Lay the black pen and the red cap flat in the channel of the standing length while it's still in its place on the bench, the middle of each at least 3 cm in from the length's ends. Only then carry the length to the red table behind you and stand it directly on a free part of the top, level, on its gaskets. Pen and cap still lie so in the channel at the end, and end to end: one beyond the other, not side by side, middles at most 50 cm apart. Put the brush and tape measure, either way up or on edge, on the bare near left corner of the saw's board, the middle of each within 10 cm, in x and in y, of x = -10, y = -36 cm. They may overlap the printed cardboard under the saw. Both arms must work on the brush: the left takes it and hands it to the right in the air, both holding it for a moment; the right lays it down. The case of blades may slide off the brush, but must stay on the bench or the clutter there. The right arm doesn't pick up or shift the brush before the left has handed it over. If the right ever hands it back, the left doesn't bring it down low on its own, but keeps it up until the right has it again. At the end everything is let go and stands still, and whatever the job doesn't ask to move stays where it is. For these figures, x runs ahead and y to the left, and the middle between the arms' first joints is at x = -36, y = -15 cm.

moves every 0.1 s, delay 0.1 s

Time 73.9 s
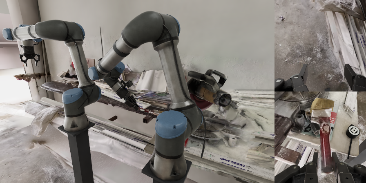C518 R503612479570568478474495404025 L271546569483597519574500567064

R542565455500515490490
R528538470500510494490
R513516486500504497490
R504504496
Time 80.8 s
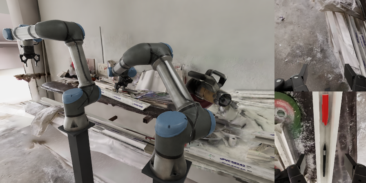C518 R456610583475594524431500428067 L271546569483597519574500567064

R500517499
R500517499
R501512499
R501512500
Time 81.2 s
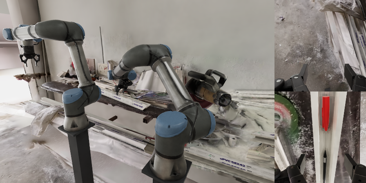C518 R456615583475594524431500428067 L271546569483597519574500567064

R501513500
R501517500
R501516499
R501511499500500500460
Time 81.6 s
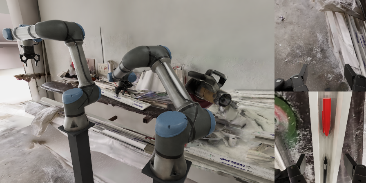C518 R456619583475594524431500428067 L271546569483597519574500567064

R501505500500500500460
R501501500500500500460
R501501500499500500460
R501501500500501500460
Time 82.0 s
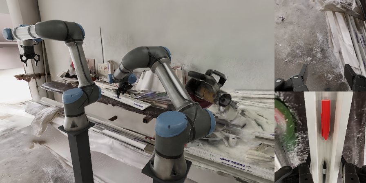C518 R456621583475594524431500428043 L271546569483597519574500567064

R501501500500501500460
R501501499500500500460
hold
hold
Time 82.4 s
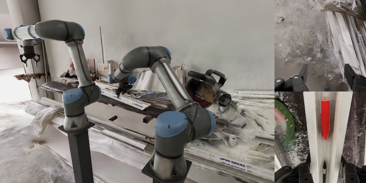C518 R456621583475594524431500428043 L271546569483597519574500567064

hold
hold
R501485498
R502470498
R507454494500501500490
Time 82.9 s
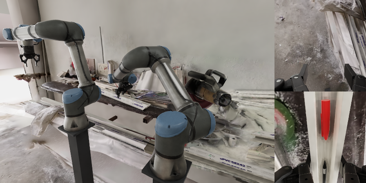C518 R456618582476594523431500428043 L271546569483597519574500567064

R511446491501502500490
R520446481500504500490
R526447476500504500490
R531448471500504500490
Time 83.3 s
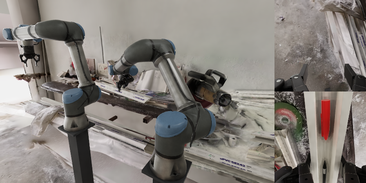C518 R461602578476594524429500430043 L271546569483597519574500567064

R531448471500504500490
R531448470500505500490
R531449470500505500490
R532450469500504500490
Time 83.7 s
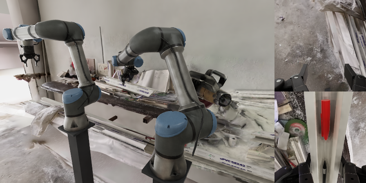C518 R473583566478594525424500435043 L271546569483597519574500567064

R533450469500504500490
R534451468500504500490
R534452468501504500490
R535454467501504500490
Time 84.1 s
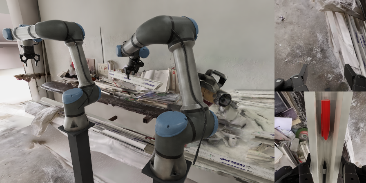C518 R485566555479594526421500438043 L271546569483597519574500567064

R536455467500504500490
R537456466500504500490
R538457465500503500490
R538458464500503500490
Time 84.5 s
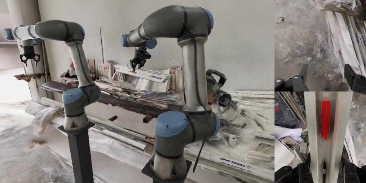C518 R497552545481594527419500442043 L271546569483597519574500567064

R538458464500503500490
R537459465500503501490
R538459464500503501490
R538459465500503500490
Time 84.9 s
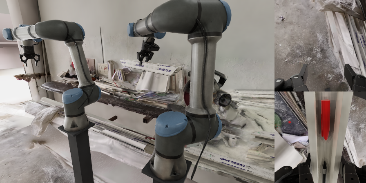C518 R510538532481594528416500445043 L271546569483597519574500567064

R538459464
R538458465501503500490
R538458464501503500490
R537458464500504500490
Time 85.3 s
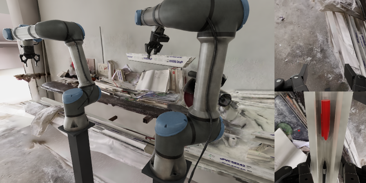C518 R526522518483594529414500449043 L271546569483597519574500567064

R537457464
R524472477
R510486490
R500498499
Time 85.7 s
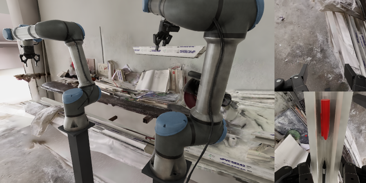C518 R536512510484594529413500451043 L271546569483597519574500567064

hold
hold
hold
R504499499500501501490
R516500499500504501490
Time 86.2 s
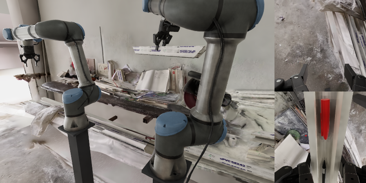C518 R536512510483594529413500451043 L271546569483597519574500567064

R534500498501508500490
R553500496501512500490
R570500492501515499490
R585500486500518500490
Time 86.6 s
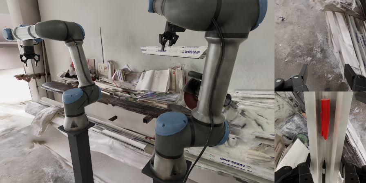C518 R549512509486594531408500460043 L271546569483597519574500567064

R597500478500521500490
R607501468500523500490
R613501454500525500490
R616501442500527500490
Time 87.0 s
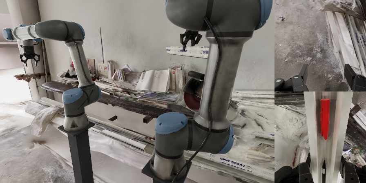C518 R585512500495594533401500486043 L271546569483597519574500567064

R616501428500529500490
R612501415500529500490
R605501402500530500490
R596501391501530500490
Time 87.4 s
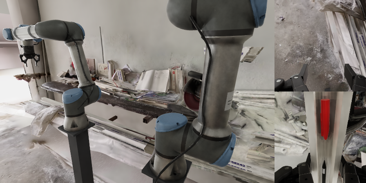C518 R631513468508594532404500526043 L271546569483597519574500567064

R585502383500530500490
R572501378500529499490
R558501377500528499490
R544501377500527499490
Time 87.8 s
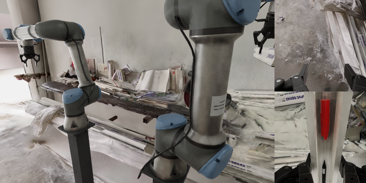C518 R659513425520594527420500560043 L271546569483597519574500567064

R532501382501525500490
R521501390500523500490
R512501401500520500490
R505500415500517499490
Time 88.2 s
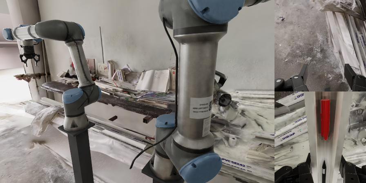C518 R668514388526594521439500579043 L271546569483597519574500567064

R501501430500514500490
R499500449500511499490
R499500469500506500490
R499500487
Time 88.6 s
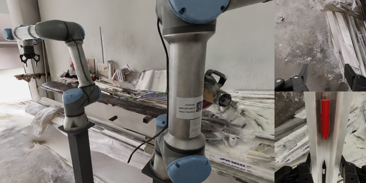C518 R668514364530594516453500588043 L271546569483597519574500567064

R500499497
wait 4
R501500494500502500490
R502502476500505500490
R503506449500511500490
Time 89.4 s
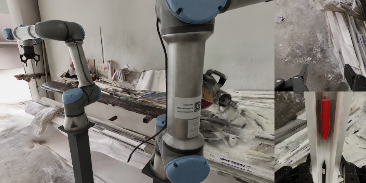C518 R668514360530594515456500590043 L271546569483597519574500567064

R503510422500516499490
R498513399500520499490
R488516380500524499490
R475519366500526500490
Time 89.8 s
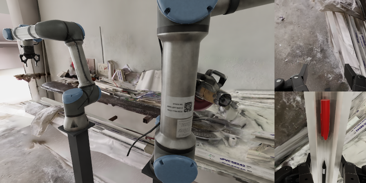C518 R667519327533594508478500597043 L271546569483597519574500567064

R460521358500528500490
R444522355500529500490
R459514408500519499490
R451514412499518499490
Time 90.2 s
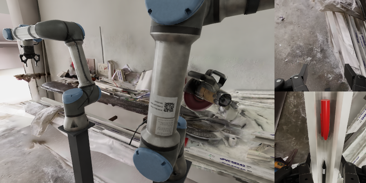C518 R653526283533594498508499600043 L271546569483597519574500567064

R438516409499519500490
R442514418499518500490
R443512431500516500490
R438513435500516499490
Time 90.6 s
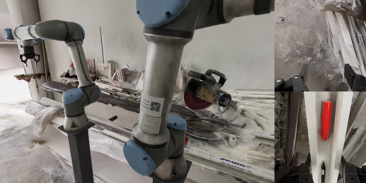C518 R634531254532594490529500596043 L271546569483597519574500567064

R418517421500519500490
R436513444499514500490
R459508466500509500490
R482503484499504500490
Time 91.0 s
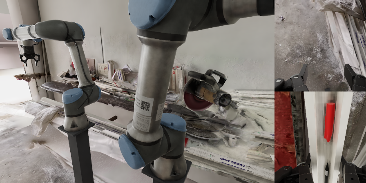C518 R608537230529594484549500587043 L271546569483597519574500567064

R496500495
hold
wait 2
R502505491
R507520472500501500490
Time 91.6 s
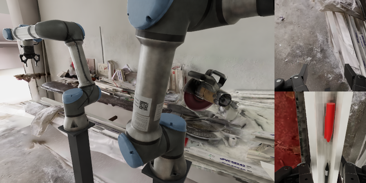C518 R607537229529594483549500587043 L271546569483597519574500567064

R512543444
R514566421500502499490
R510588407500502499490
R504603405500503500490
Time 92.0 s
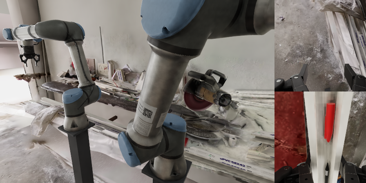C518 R611553208529594483551500586043 L271546569483597519574500567064

R497611411
R492607425500502500490
R489591443
R491561465500502500490
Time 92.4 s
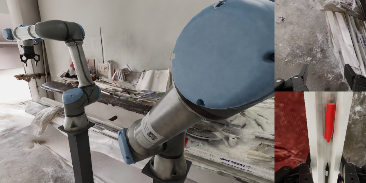C518 R610592178529594482553500585043 L271546569483597519574500567064

R496527485
R499507496
hold
hold
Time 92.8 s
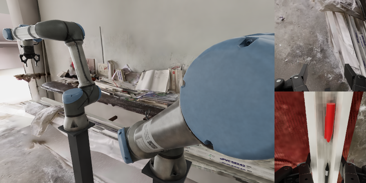C518 R609603172528594481554500584043 L271546569483597519574500567064

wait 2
R499501500
R499502500
R499503500
R500504500
R499504500
R499504500
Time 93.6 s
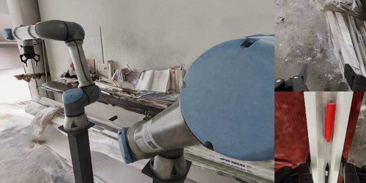C518 R609604171528594481554500584043 L271546569483597519574500567064

R499504501
R500505501
R500505501
R500503500
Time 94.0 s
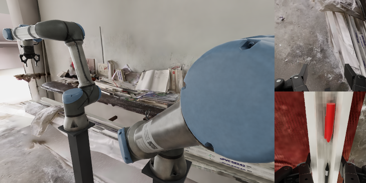C518 R609605171528594481554500584043 L271546569483597519574500567064

R500503500
R500504501
R500504501
R500503501
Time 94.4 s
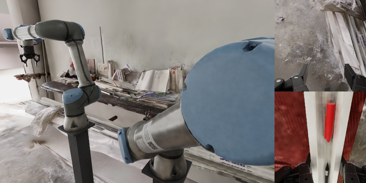C518 R609606171528594481554500584043 L271546569483597519574500567064

R500503500
R500503500
R500504501
R500503501
